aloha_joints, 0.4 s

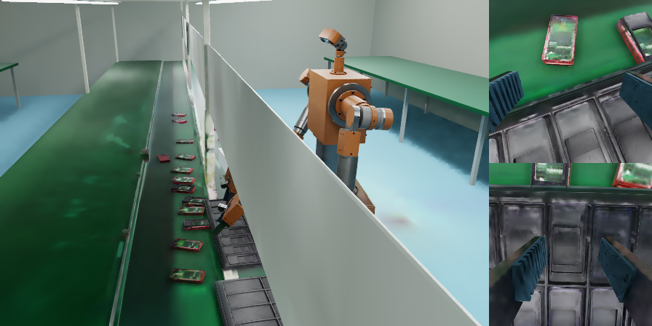R joints 127 -114 -110 -75 -13 100 18, 458 4 77, 31 4 -95, 13 -99 0, 47. L joints -96 -79 137 -117 11 80 -35, 508 227 79, 62 -15 -77, -24 -97 -1, 87. Camera 563 1713 879, -10 -93 -34, -99 10 0
[-1.677, -1.373, 2.386, -2.046, 0.187, 1.400, -0.614, 0.99, 2.208, -1.992, -1.914, -1.304, -0.230, 1.741, 0.308, 0.53]

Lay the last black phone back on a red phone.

[-1.677, -1.373, 2.386, -2.046, 0.187, 1.400, -0.614, 1.00, 2.184, -1.983, -1.946, -1.270, -0.224, 1.691, 0.337, 0.54]
